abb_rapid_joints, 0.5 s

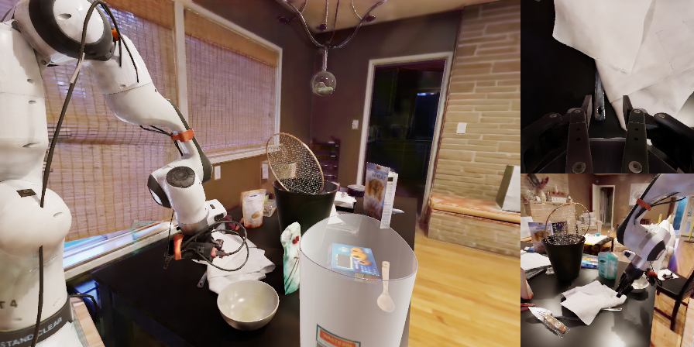R joints 10 2 0 -155 102 167 -124, 415 49 94, 35 29 -89, 59 -81 -3, 39. Camera -6 -596 531, 71 68 -20, 70 -72 2
MoveAbsJ [9.9,2.2,0.2,-155.3,102.3,167.3,-124.3], vmax, fine, tool0;
g_MoveTo 38.5;

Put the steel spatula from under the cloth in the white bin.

MoveAbsJ [12.1,12.6,-0.1,-150.0,122.0,167.7,-145.2], vmax, fine, tool0;
g_MoveTo 39.0;
